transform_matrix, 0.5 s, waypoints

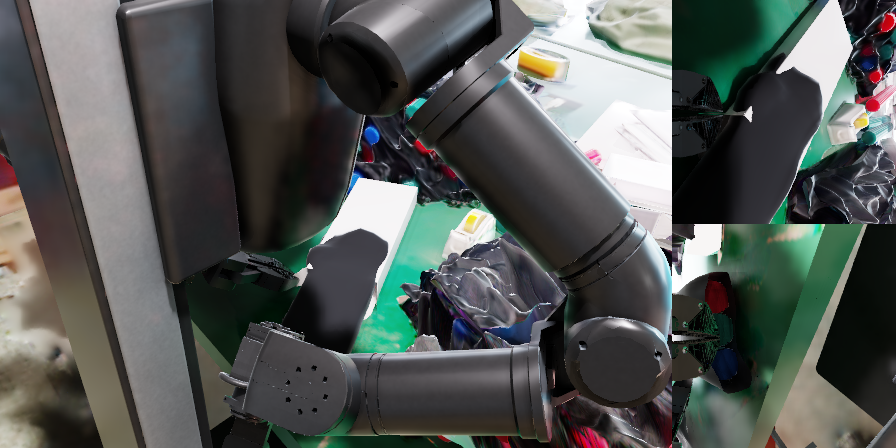R 6 -63 36, 54 45 -71, -49 86 17, 0. L 135 96 22, 78 -29 -55, -34 -94 0, 1. Camera -402 -561 716, 57 59 -57, 72 -70 0
right matrix: -0.685 -0.488 0.541 0.006 -0.256 0.856 0.448 -0.063 -0.682 0.168 -0.711 0.036; gripper: 0.000
left matrix: 0.522 -0.341 0.782 0.135 -0.187 -0.940 -0.285 0.096 0.832 0.003 -0.554 0.022; gripper: 0.001

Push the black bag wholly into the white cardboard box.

right matrix: -0.681 -0.488 0.546 0.024 -0.248 0.855 0.456 -0.055 -0.689 0.175 -0.703 0.042
left matrix: 0.519 -0.351 0.780 0.135 -0.178 -0.936 -0.303 0.091 0.836 0.018 -0.548 0.024; gripper: 0.000
